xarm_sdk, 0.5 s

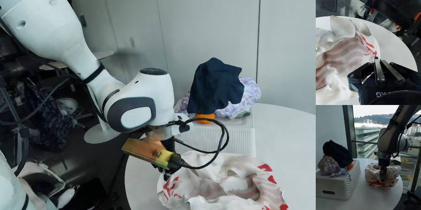R 377 17 123, -4 6 -100, -46 89 7, 5. Camera 192 -399 571, 40 82 -40, 85 -50 -17
arm.set_servo_cartesian([377.1, 17.2, 122.8, 175.8, -0.4, -152.7])
arm.set_gripper_position(44)

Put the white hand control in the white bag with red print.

arm.set_servo_cartesian([377.4, 20.4, 122.8, 175.4, -0.4, -153.4])
arm.set_gripper_position(481)
